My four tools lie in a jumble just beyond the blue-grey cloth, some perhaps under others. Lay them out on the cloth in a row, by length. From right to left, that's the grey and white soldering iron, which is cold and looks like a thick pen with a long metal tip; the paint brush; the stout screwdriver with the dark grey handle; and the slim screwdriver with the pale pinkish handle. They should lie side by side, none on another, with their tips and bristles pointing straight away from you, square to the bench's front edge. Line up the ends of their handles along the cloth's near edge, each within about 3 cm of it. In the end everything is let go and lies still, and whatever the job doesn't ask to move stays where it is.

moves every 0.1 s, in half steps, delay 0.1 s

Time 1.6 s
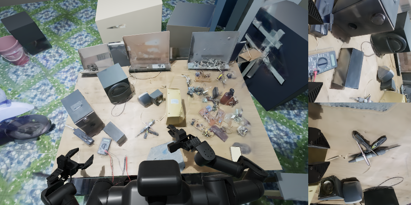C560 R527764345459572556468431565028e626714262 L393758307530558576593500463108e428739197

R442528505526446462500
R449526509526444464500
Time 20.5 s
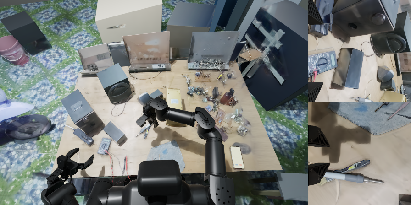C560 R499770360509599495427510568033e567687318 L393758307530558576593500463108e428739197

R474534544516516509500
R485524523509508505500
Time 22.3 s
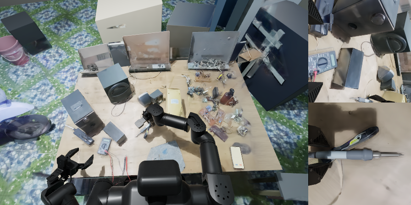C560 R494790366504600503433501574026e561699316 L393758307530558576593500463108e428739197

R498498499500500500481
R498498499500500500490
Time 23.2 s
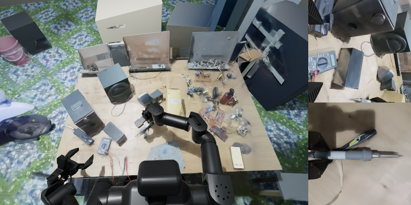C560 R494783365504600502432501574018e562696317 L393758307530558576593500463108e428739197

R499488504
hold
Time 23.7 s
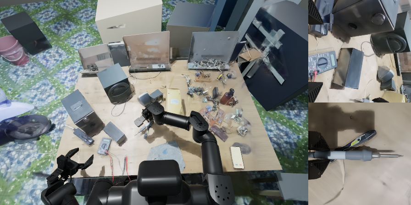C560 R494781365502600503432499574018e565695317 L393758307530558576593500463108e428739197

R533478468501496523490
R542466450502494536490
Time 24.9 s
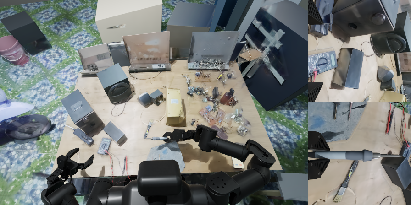C560 R522771326439578509499488599018e630695275 L393758307530558576593500463108e428739197

R519516445464552508490
R520518448465552504490
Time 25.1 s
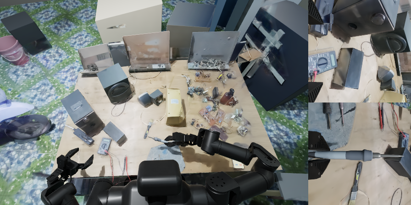C560 R524773321438578511520502598018e632693271 L393758307530558576593500463108e428739197

R515516446466550500490
R516518448468550496490
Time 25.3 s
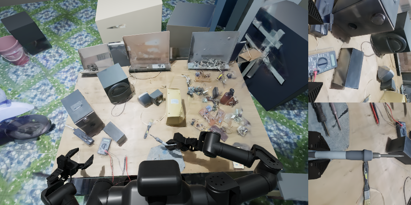C560 R526775315440579513539515591018e633693269 L393758307530558576593500463108e428739197

R510514449471550493490
R511516449472550489490e496524493
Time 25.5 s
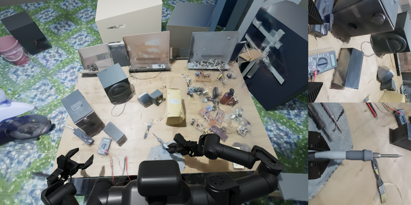C560 R527776310445582515556523579018e633693268 L393758307530558576593500463108e428739197

R508512448473548485490e493532496
R508512446474548484490
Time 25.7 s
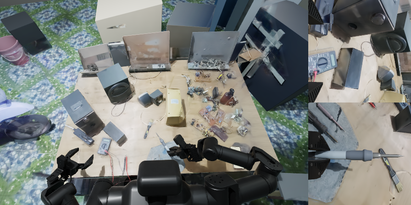C560 R529778305454587517572526565018e633696268 L393758307530558576593500463108e428739197

R510510447474546482490
R518512443474548477490
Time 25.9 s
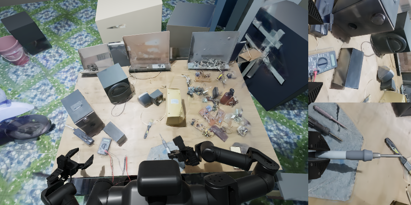C560 R530778302461590517581525552018e632698268 L393758307530558576593500463108e428739197

R521514439475548473490
R521516433473546471490
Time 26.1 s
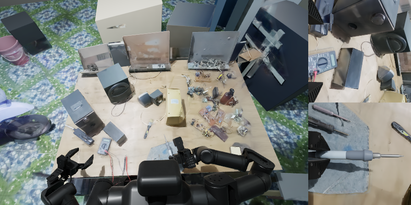C560 R534780296477596514594518529018e629704269 L393758307530558576593500463108e428739197

R518530441477538474490
R513542450482532478490
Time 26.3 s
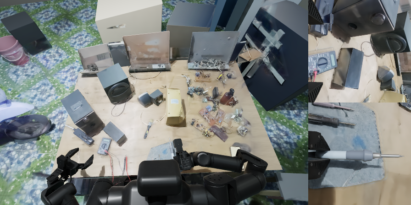C560 R536782290489599509599510513018e626711269 L393758307530558576593500463108e428739197

R509544471491518487490
R498540485
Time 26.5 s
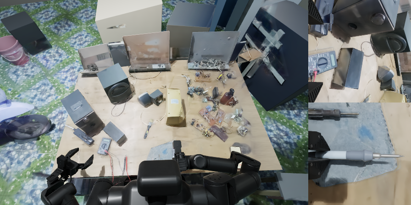C560 R537786287495600506600505505018e623715269 L393758307530558576593500463108e428739197

R501530496
R501520496
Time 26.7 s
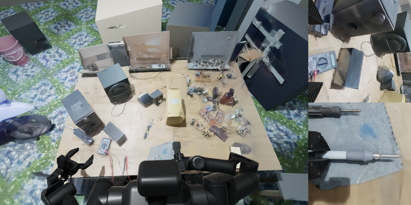C560 R537789287495600506600505505018e623716268 L393758307530558576593500463108e428739197

R501508498498500499515
R501504498498500499515
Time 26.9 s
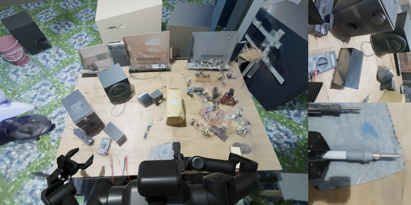C560 R537790287495600505600505505019e623716268 L393758307530558576593500463108e428739197

R500502500500500500512e500492513
R500500500500500500505e501492511
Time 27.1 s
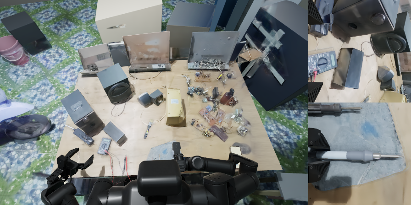C560 R537791287494600505600505505030e623716269 L393758307530558576593500463108e428739197

hold
hold
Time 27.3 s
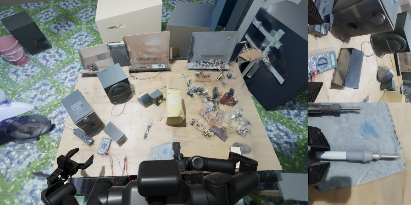C560 R537790287495600505600505505031e623715269 L393758307530558576593500463108e428739197

hold
hold
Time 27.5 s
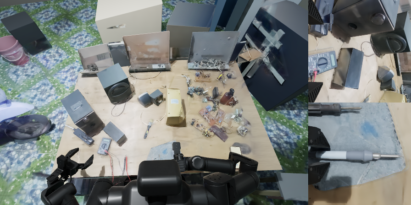C560 R537790287495600505600505505031e623715269 L393758307530558576593500463108e428739197

hold
R500488500
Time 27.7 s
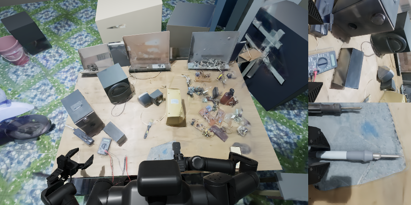C560 R537790287495600505600505505031e623715269 L393758307530558576593500463108e428739197

R500474500
R493458523501502509500
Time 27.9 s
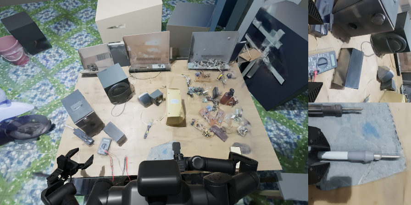C560 R537788286495600504600505505031e623714270 L393758307530558576593500463108e428739197

R485446543501504517500
R472462584501508525500
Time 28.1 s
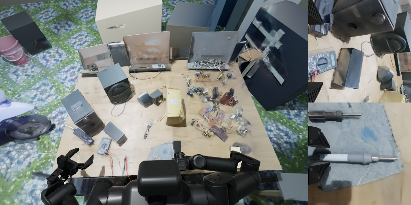C560 R535783289489599503599511504031e624711271 L393758307530558576593500463108e428739197

R457482612500510534500
R454492628501514517506
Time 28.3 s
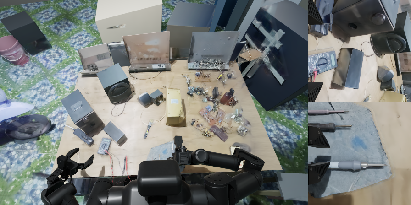C560 R530781299475597503597525501031e624710273 L393758307530558576593500463108e428739197

R447492626499516502506
R424484617500514494508
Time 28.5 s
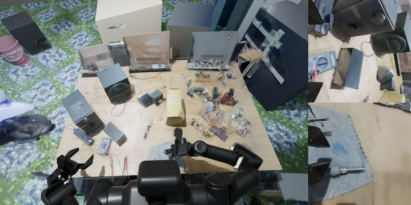C560 R525781311475597503597525495035e618713280 L393758307530558576593500463108e428739197

R426482613501516484506
R418480609500516485507
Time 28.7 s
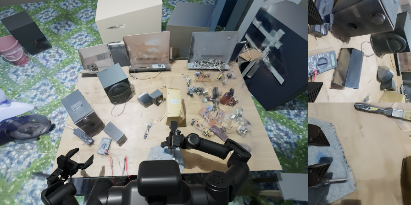C560 R518779323482598504598518489039e607717288 L393758307530558576593500463108e428739197

R421482608499516489505e390486592
R428486612500516492505e397466583
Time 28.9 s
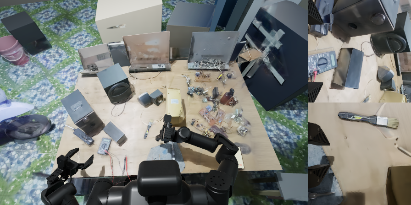C560 R510778333486599504597514483042e596717297 L393758307530558576593500463108e428739197

R437490617500516492500
R441498610499516489500
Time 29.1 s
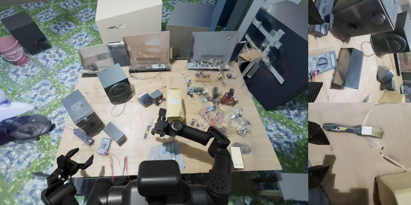C560 R505777342488599505597512479044e588715303 L393758307530558576593500463108e428739197

R445502604498516487500
R455506585497512489500e395446541
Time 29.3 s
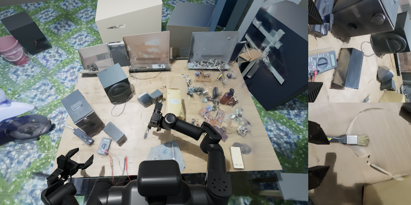C560 R497778355494600504596507472045e574711310 L393758307530558576593500463108e428739197

R465506573497510491500e407442532
R486506552501506490500
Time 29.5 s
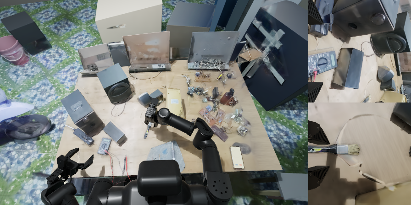C560 R493779362497600502595504469045e564706313 L393758307530558576593500463108e428739197

R491504531502504494500
R498506512
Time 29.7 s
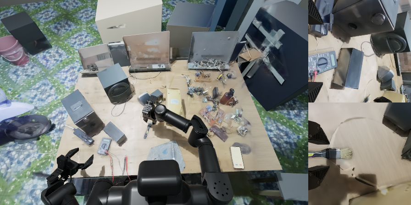C560 R492779365499600503595502467045e560704314 L393758307530558576593500463108e428739197

R500502506e496486505
Re501488504
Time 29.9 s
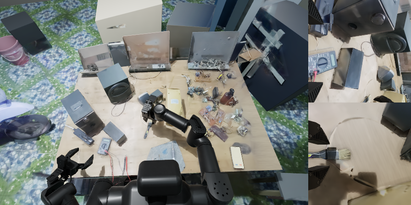C560 R491780365499600502594502467045e558703314 L393758307530558576593500463108e428739197

R506498506
R505500504
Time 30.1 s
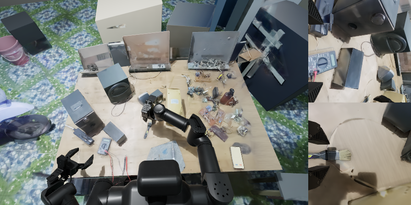C560 R491779366499600503595502467045e558702314 L393758307530558576593500463108e428739197

R503500503
hold
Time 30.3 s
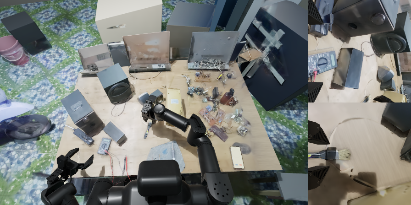C560 R492779366499600503594502467045e558702314 L393758307530558576593500463108e428739197

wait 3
R500510500
R499520498
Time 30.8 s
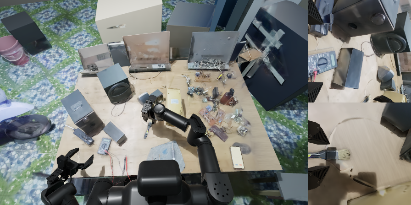C560 R492780367499600503594502467045e558702314 L393758307530558576593500463108e428739197

R499544496
R497564495498498499500e481508494
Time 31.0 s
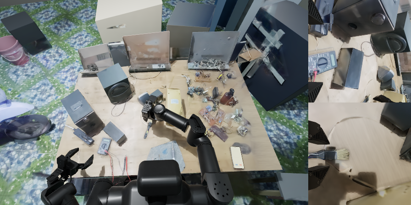C560 R492783367499600503594502467045e557703314 L393758307530558576593500463108e428739197

R500558492e480506496
R503538497
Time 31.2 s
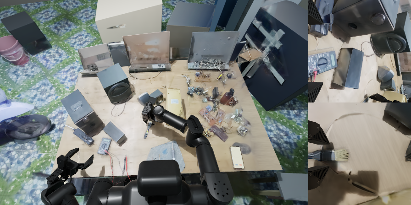C560 R492790366499600502594501467045e555704313 L393758307530558576593500463108e428739197

R499524498
R499518496
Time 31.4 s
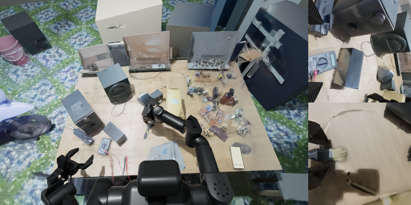C560 R492792366499600503594501467045e554704313 L393758307530558576593500463108e428739197

R499510498500498500467
R499504498500498500467
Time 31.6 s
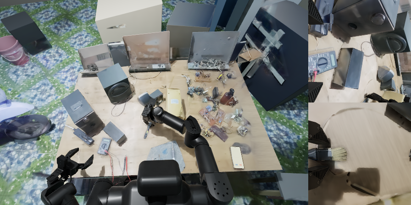C560 R492793366499600503594501467037e553704313 L393758307530558576593500463108e428739197

R499502498500498500475
R499502498500498500487
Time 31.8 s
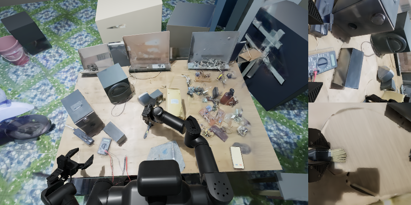C560 R492793366500600503595501467026e553704313 L393758307530558576593500463108e428739197

R499502498500500500487
R499502498500500500487
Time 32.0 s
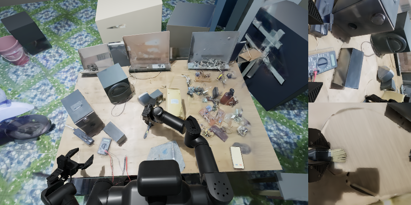C560 R492793366500600503595501467026e553704313 L393758307530558576593500463108e428739197

R499488498
R499476498
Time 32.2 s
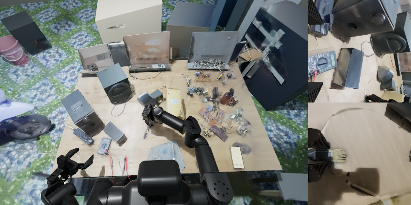C560 R492793366500600503595501468026e554704313 L393758307530558576593500463108e428739197

R498462501
R499454504
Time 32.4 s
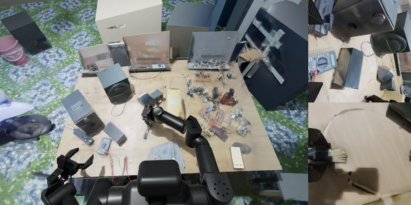C560 R492789365500600502595501468026e555703314 L393758307530558576593500463108e428739197

R499470504e512478510
R499488504e505484506
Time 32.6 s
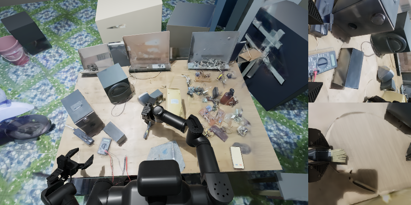C560 R492787365500600502595501468026e556702314 L393758307530558576593500463108e428739197

R503498505
hold
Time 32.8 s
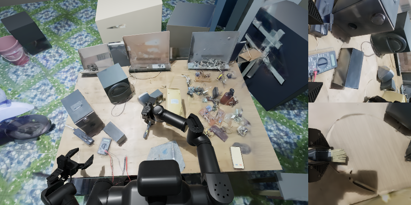C560 R492786366500600503595501468026e556701315 L393758307530558576593500463108e428739197

hold
hold
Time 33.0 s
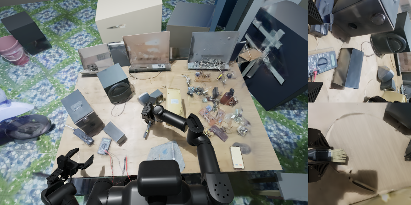C560 R492786366500600503595501468026e557701315 L393758307530558576593500463108e428739197

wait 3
R506498487500496500490
R510498476498492499490
R525498445499486496490
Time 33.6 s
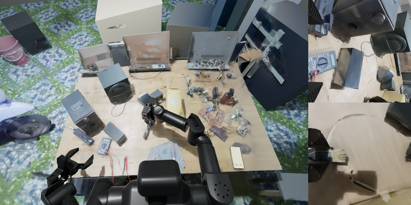C560 R492785364499600503595501469026e559701315 L393758307530558576593500463108e428739197

R535498419499480496490
R543498400499476498490
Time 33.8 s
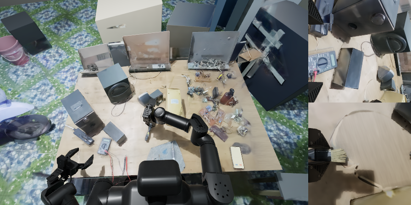C560 R495785356501600502597500477026e567702314 L393758307530558576593500463108e428739197

R548494398499476498490e588492493
R553494395501478498490e585486488
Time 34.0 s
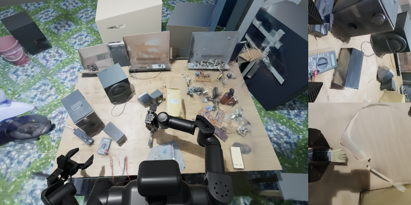C560 R500784345501600502599499485026e576702314 L393758307530558576593500463108e428739197

R556490398502478499490
R561494395500480500490
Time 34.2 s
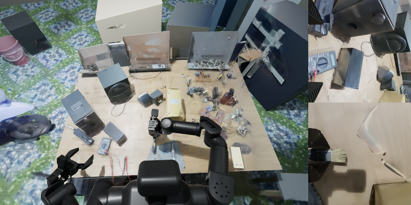C560 R506783335501600503600499493026e584701312 L393758307530558576593500463108e428739197

R562496393498484501490
R566500393498486501490
